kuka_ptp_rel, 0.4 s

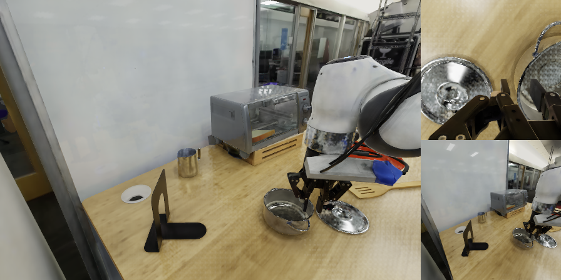R joints 13 7 2 -143 -2 151 65, 457 124 53, 1 0 -100, 76 65 0, 31. Camera 306 563 419, 71 -57 -41, -63 -77 -3

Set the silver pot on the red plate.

PTP_REL {A1 -0.05, A2 -0.65, A3 0.00, A4 -0.99, A5 -0.06, A6 0.37, A7 0.10}
GRIP(0.0)
